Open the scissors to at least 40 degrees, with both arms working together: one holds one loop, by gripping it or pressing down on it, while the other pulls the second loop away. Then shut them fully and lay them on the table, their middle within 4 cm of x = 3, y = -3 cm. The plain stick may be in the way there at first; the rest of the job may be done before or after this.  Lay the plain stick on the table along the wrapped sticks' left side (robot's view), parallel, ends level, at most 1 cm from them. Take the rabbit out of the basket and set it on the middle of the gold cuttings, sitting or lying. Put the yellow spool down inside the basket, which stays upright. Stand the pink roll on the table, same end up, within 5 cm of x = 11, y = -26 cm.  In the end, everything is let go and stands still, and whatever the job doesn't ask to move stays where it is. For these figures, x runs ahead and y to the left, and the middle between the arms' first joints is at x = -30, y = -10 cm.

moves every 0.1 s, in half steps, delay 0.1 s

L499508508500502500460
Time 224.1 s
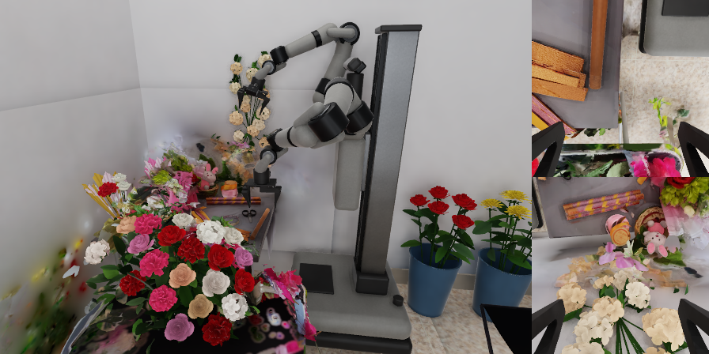C520 R488557601471596504405471514089e587481604 L501630515503600500599497488089e543541453

L500518516500502500460
L499522522500502500460
L501528520500502498478
L500520512500502500494e482500515
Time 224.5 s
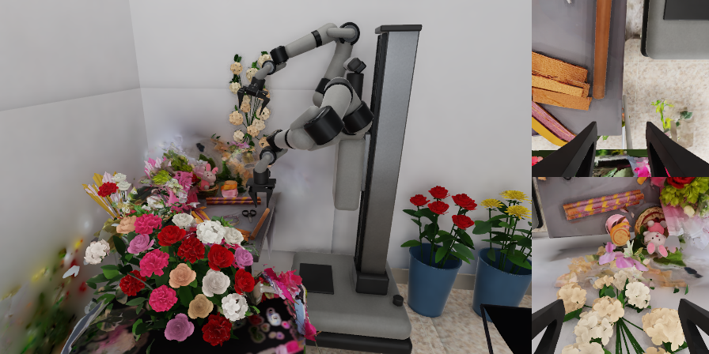C520 R488557601471596504405471514089e587481604 L500631519502600500599498486035e540543455

L500518512e482496517
L494514517500502502500
L490516526501504504500
L497522523500504502500
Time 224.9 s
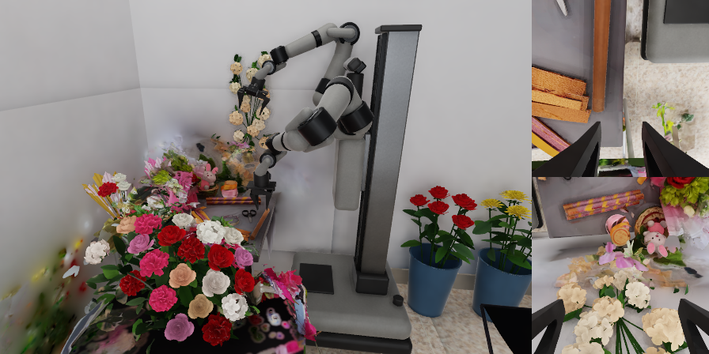C520 R488557601471596504405471514089e587481604 L501635522502600501599498484031e537545458

L497524521
L501526520500502500500
L499526520500504500500
L500522514e484508516
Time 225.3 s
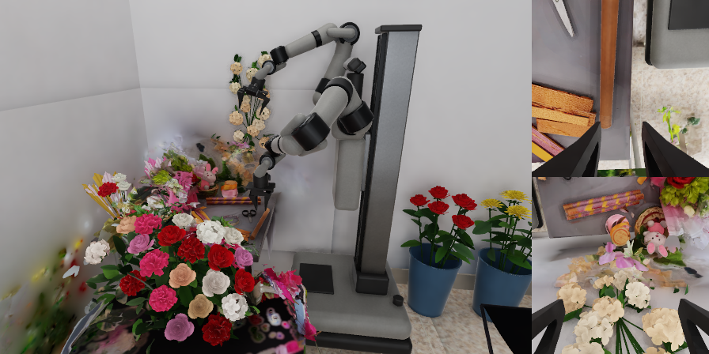C520 R488557601471596504405471514089e587481604 L500638527501600501598499481031e533549461

L500522514498502500500e483508519
L499520518
L493518523500504502500
L495518519
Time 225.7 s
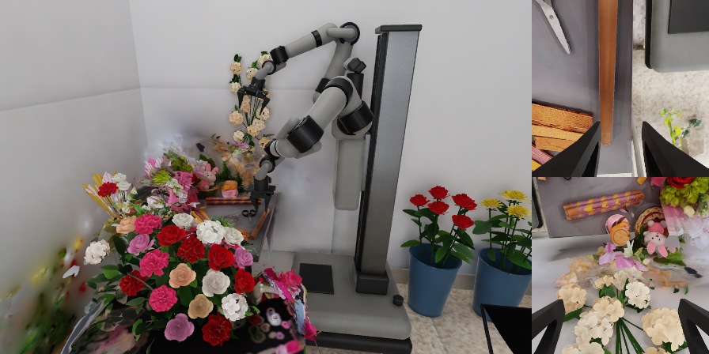C520 R488557601471596504405471514089e587481604 L500642531501600500598499479031e530552464

L498520514
L502520514500502500500
L499518510
L499518510500502502500
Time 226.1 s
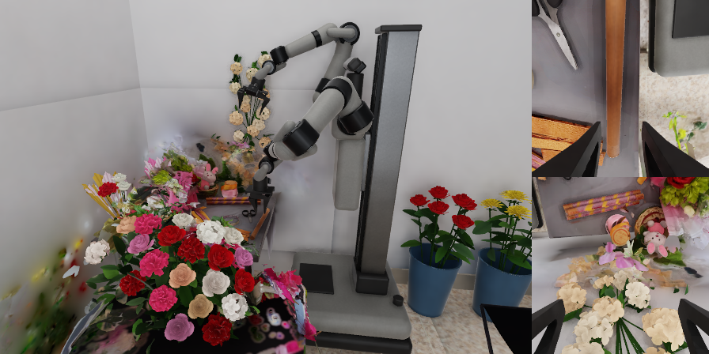C520 R488557601471596504405471514089e587481604 L499644534501600501597499478031e528554467

L499516508
L501516506
L501514506498502500500
L501514506
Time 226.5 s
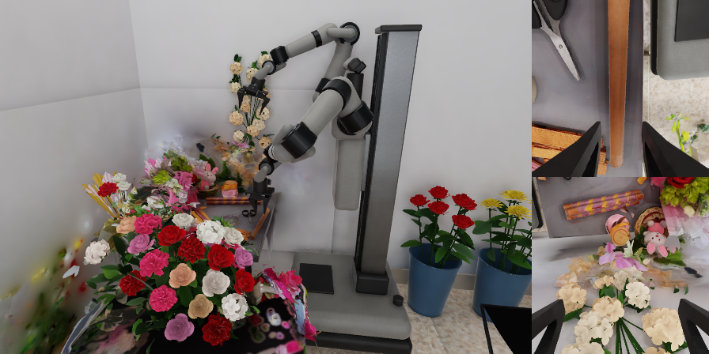C520 R488557601471596504405471514089e587481604 L499646536500600501597500476031e526556468

L501512504
L501510504
L501512504
L501512504
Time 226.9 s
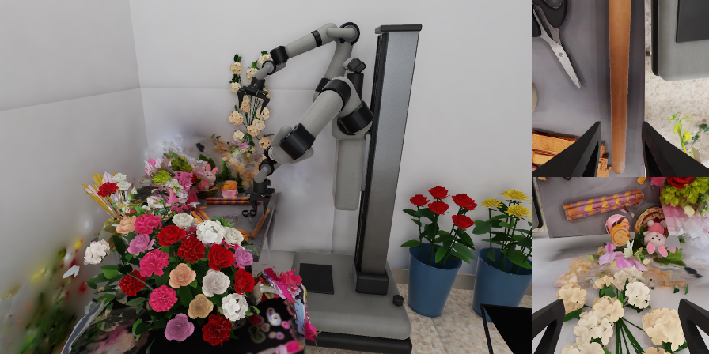C520 R488557601471596504405471514089e587481604 L499648538500600501597500475031e525558470

L501512504500500500500
L499512504
L499514504500502500500
L499512506
